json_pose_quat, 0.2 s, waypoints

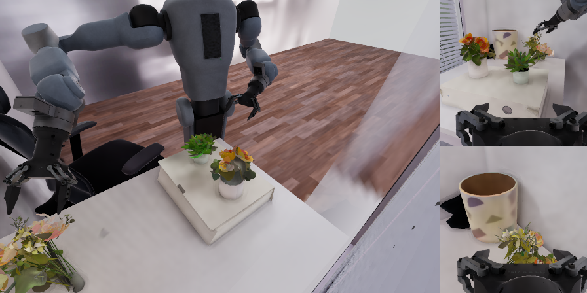R 489 -589 185, 75 -34 -57, -41 -91 0, 103. L 253 31 143, 52 -80 -32, -84 -54 0, 103. Camera 903 -339 592, -71 33 -63, 42 91 0
{"right": {"position": [0.489, -0.589, 0.185], "rotation": [0.099, 0.867, -0.186, 0.451], "gripper": 0.103}, "left": {"position": [0.253, 0.031, 0.143], "rotation": [0.279, 0.714, -0.388, 0.513], "gripper": 0.103}}

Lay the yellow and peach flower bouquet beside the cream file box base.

{"right": {"position": [0.501, -0.596, 0.176], "rotation": [0.099, 0.867, -0.187, 0.451]}, "left": {"rotation": [0.279, 0.713, -0.388, 0.513]}}
